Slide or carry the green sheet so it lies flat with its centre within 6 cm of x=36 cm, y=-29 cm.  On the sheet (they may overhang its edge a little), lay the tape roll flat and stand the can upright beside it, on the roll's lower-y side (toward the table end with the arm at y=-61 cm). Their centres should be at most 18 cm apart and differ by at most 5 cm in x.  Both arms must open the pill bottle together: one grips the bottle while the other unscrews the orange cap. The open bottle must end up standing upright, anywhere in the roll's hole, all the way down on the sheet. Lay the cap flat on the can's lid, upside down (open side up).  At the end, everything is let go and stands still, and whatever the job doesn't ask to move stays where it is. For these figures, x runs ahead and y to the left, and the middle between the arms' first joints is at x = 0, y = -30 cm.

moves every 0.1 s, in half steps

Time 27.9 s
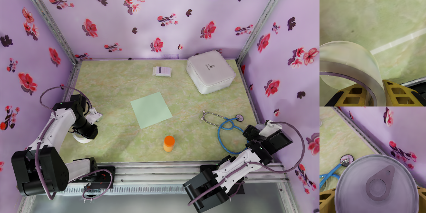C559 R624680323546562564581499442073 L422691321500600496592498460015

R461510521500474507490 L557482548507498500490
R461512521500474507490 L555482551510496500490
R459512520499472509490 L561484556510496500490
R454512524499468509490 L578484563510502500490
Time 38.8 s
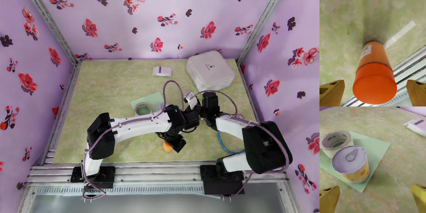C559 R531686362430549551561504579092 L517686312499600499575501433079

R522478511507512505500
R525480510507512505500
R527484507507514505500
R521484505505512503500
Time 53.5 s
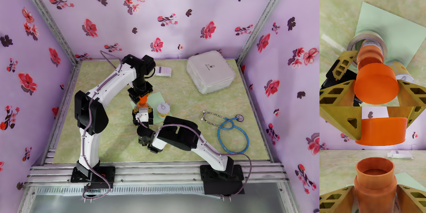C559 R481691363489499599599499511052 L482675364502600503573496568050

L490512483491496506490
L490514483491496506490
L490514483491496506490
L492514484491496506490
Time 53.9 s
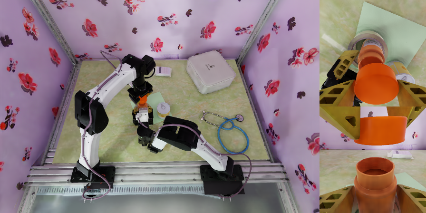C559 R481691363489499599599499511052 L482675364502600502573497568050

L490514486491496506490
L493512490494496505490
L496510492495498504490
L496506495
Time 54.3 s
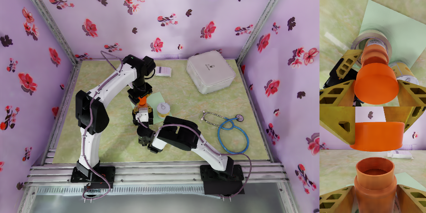C559 R481691363489499599599499511052 L481676363500600500572500569050

L496504495
L497504498
hold
hold
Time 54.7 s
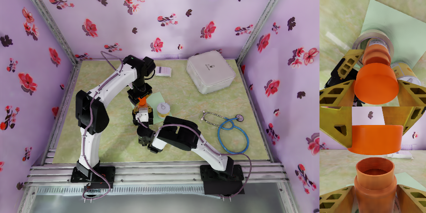C559 R481691363489499599599499511052 L480676362499600499572501570050

hold
R502498501500500500525 L499498502503502495490
R502498501500500500525 L499494502504504491490
R503494485497500500527 L501482506511510478490
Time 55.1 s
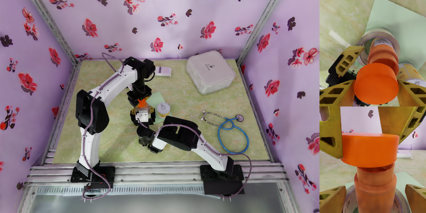C559 R481691363489500599599497511077 L479679360498600494572506569050

R502486470494498501507 L506460519519514462490
R508474444490492503507 L509440526530518450490
R509464425488488506500 L514430529535520444490
R506460440491490513500 L524432532535520451490
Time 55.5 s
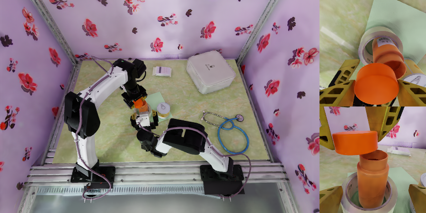C559 R483689354484506599598492516085 L476677359512599496574493567050

R513456458494480515500 L534432532536522449490
R524460473495470514500 L541438529537524448490
R532456479498456513506 L542438520539526442490
R522440486500448517506 L547430521541524439490
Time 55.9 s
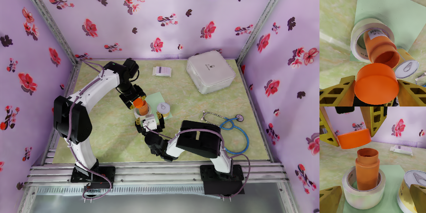C559 R491686348472512595595491530089 L478676358531595499575476562050

R517428493504444522505 L553424523545526436490
R511420491504438525500 L559420525548526433490
R507418490506434526500 L557422523548526433490
R507416490509432526500 L555418522548526433490
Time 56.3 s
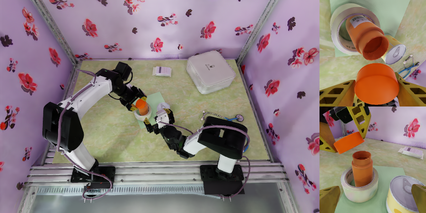C559 R499681349450515585586496551092 L482674356553585503570454554050

R506422495510430524500 L555414522550526433490
R508426496511428523500 L555410522552528434490
R508430496511426520500 L555406519553528432490
R510434493512424518500 L553404518553526432490
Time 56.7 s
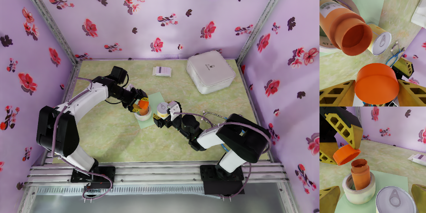C559 R507675354429511570571503571092 L487672355572569505560434546050

R511440488511422515500 L552406517554526431490
R513446482511420513500 L552404517556526432490
R513444482512418511500 L552406520557526430490
R513430485515418513500 L551406522557524430490
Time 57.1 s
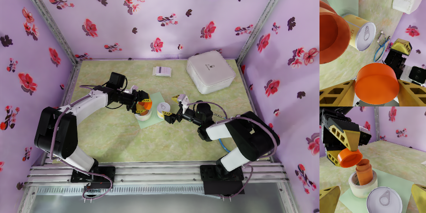C559 R514671357412509548548508587092 L492672354587549504545418535050

R515428489518418513500 L549406520555524429490
R521444488515420510500 L548410519554524431490
R495462487510430507500 L547416516552526434490
R470470486507440505500 L545422510552526437490
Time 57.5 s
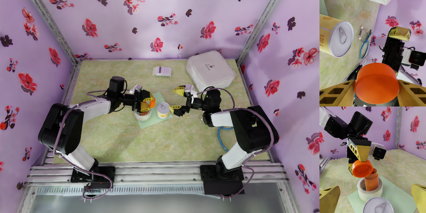C559 R517663360402501520520505598092 L498670357597525504523406525050

R444476485506456502500 L534422504549522449490
R435482488506470502500 L527418497547520458490
R437492489503482502500 L521420491544518465490
R447496499503490502500 L515426489541514473490
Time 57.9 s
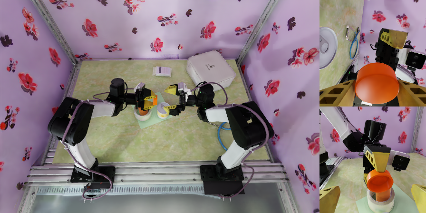C559 R508661356400501505505505600092 L501667359600509502509402518050

R457494511 L509438487537512479490
R467490518 L508448486532512483490
R471490521506502502500 L508456486529510486490
R474492519 L506460487528510488490
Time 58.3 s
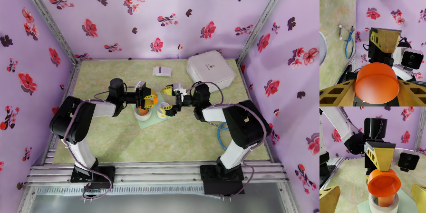C559 R504661356400501504504506600092 L502664358600505499505401513050

R473492517 L505464489524506490490
R473492517506500502500 L503472492520504492490
R471492516508500503500 L502478497516502494490
R473492517508500503500 L500484500512500496490
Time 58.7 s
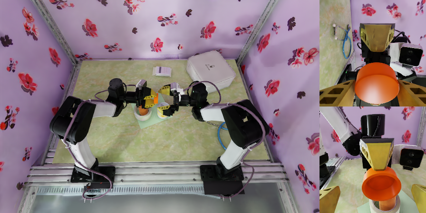C559 R501661356400502503503506600092 L502661357600502497502400506050

R481492516508500503500 L500490500508500499490
R486492517508502503500 L499492502
R488490516508502503500 L499494502
R488490516509500504500 L500494503
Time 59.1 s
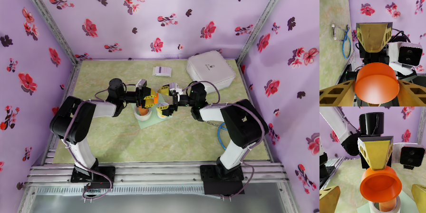C559 R500662356400502504504507600092 L502660357600502497502400504050

R490490515509500504500 L500494503
R490490515509500504500 L500494503
R490488510509500504500 L499494502
R494488505509500504500 L500494503
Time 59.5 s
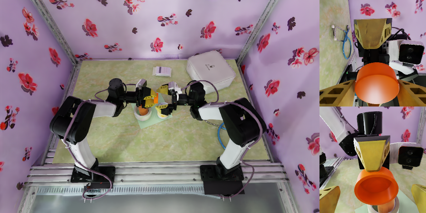C559 R499662358400502504504506600092 L502660357600502497502400502050

R498488503509500504500 L500496503
R500490503505500503500 L499496502
R500494503 L499496502
L500496503
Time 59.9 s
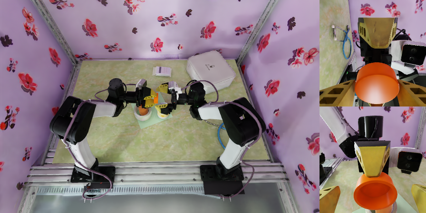C559 R499660358400500504504503600092 L502661357600502497502400503050

L500496503
L499494502
L500494500
L500496500
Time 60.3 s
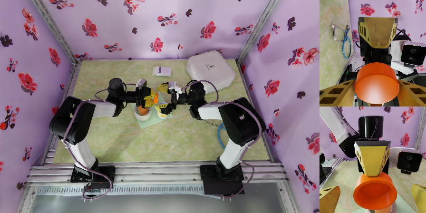C559 R499660358400500504504502600092 L502660357600502497502400503050

hold
hold
hold
R498504499498500499460
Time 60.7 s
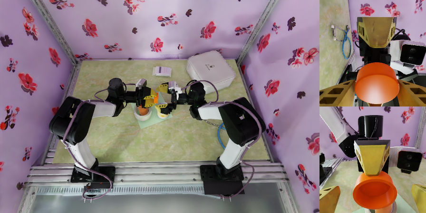C559 R499660358400500504504503600082 L502660357600502497502400503050

R498506499500500500460
R498506499500500500460
R498504499500500500460
R499504502498500499460
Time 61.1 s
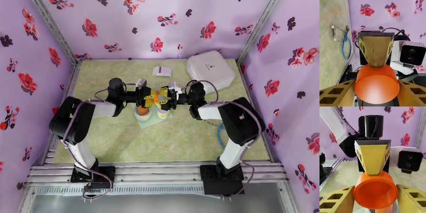C559 R499660358400500504504503600050 L502660357600502497502400503050

R500504500498500499460
R500504500498500499460 L500498500500500500527
R500504500 L500498500500500500527
R500504500 L500498500500500500523
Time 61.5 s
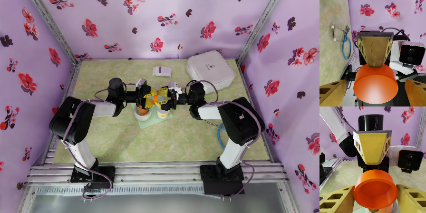C559 R499661358400500504504503600050 L502660357600502497502400503075

hold
R512502501 L486500500
R523502499500500497490 L472500502
R533506499498500486490 L444498502500496500500
R544510497497502476490 L420498502500490503500
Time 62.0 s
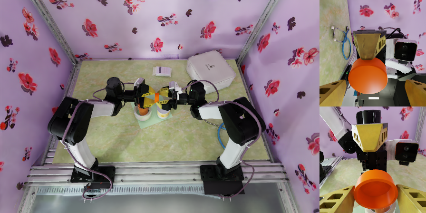C559 R501662359400503505506504600050 L498659358600501498501400502075

R537506492498500464490 L412496503500480507500
R526508491498498454490 L418496501502474511500
R517514490494496449490 L431502500500468514500
R518530488489500443490 L437514506494462518500
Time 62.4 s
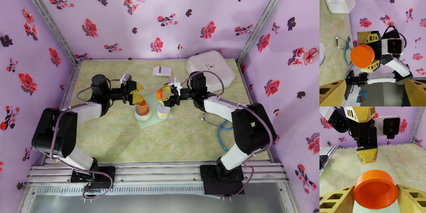C559 R503660362403522507507501600050 L486651359599504512504400495075

R519542479487500439490 L435524515491456520500
R523542475485502438490 L432528523491452520500
R521538471488500437490 L431532525489450519500
R521538471487500439490 L432534523489452519500
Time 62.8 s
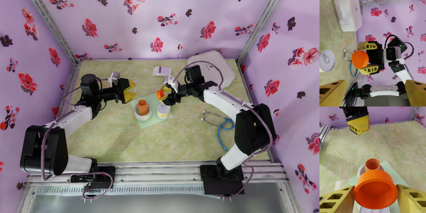C559 R504663363413548509511501599050 L477648362594510532513401494075

R523542475485500438490 L444536519488460516500
R523548477484500437490 L454536516490468515500
R525550479482502436490 L470542511489478509500
R528546478484502437490 L480542508488486506500
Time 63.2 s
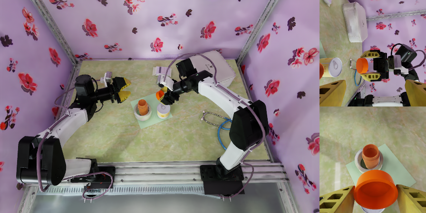C559 R505666364430571508512501599050 L472648364588515544518402497075

R531540478484502437490 L485538504489490505500
R531538478482502438490 L486534502492492504500
R533536477484502437490 L489532502493494503500
R535536476484502437490 L489528502493494503500
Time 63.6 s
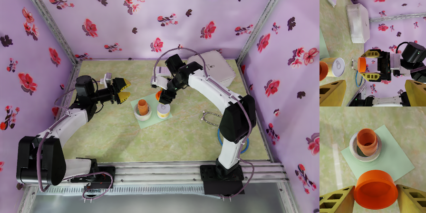C559 R505669365451587507514500599050 L471650364587517546519402500075

R536534474484504437490 L492522501496496502500
R537530475484504437490 L493514503
R540530475484506437490 L497510500
R544532472482508436490 L499506502
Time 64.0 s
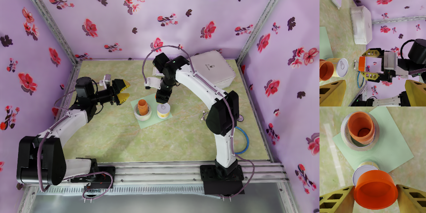C559 R505672367475597506514497599050 L470652364586518547520402501075

R545548471482508443490
R545558468482506453490
R545552468484506464490
R536544474487504476490
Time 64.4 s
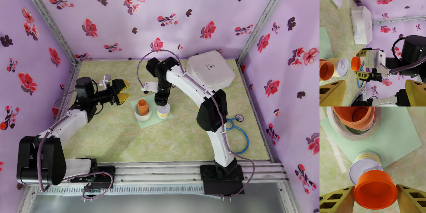C559 R507678366493600503516498599050 L470652364586519547520402501075

R529542474488504482490
R524546473489502485490
R516540477491502489490
R510534483493502493490
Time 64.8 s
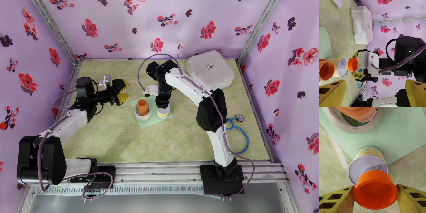C559 R509683365498600501517500599050 L470653364586519547520402501075

R509530484493500495490
R509530484493500495490
R510530483493500495490
R509526484493500495490
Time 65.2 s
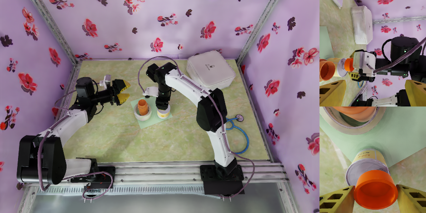C559 R509686365498600500517500599050 L470653364586519547520402502075

R509520484495500494490
R509512484495500494490
R510512483493500495490
R511512481493500495490
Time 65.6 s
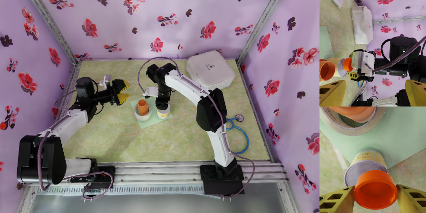C559 R509687365498600501517499599050 L470653364586519547520402502075

R511512481493500495490
R514512480492500494490
R509506484493500495490
R506500487
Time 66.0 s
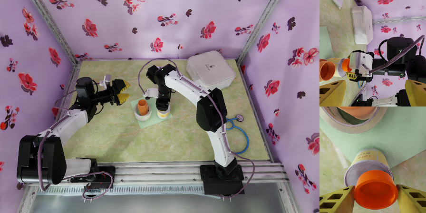C559 R510688364499600500517501599050 L470653364586519547520402502075

R508500489
R508500489
R509498491
R507496493
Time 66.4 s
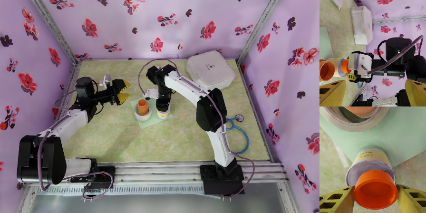C559 R510689363500600499516501599050 L470653364586519547520402501075

R506496495
R502496497
hold
hold
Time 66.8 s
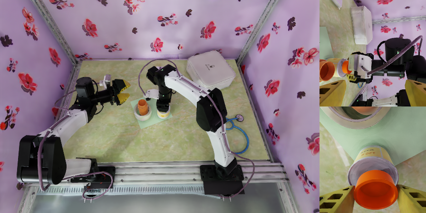C559 R511689362501600497517502599050 L470653364586519547520402501075

R499496502
R498496503
R498498503
R498496503
R498496503
R498496503
R498498503
R496500502
R494504501
R492508501
R492510501
R492510501502500501535
R493512503502500501535
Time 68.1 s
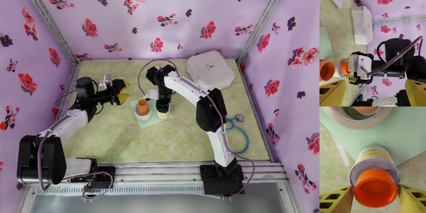C559 R510689362501600497517503599068 L470653364586519547520402501075

R495512504502500501529
R495512504
R495498504
R495484504
R506452499
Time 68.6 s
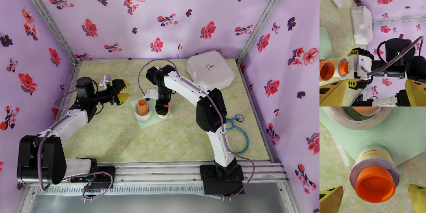C559 R510688362501600498517502599083 L470653364586519547520402501075

R517424493
R541410477
R561402462
R562410461
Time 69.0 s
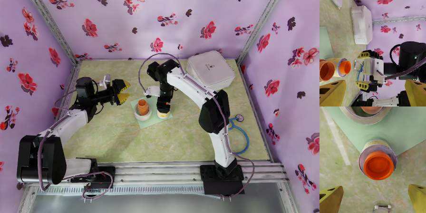C559 R513677359500600499517501599083 L470653364586519547520402501075

R558430467
R545468478
R531494488493500495500
R522504493495498497500
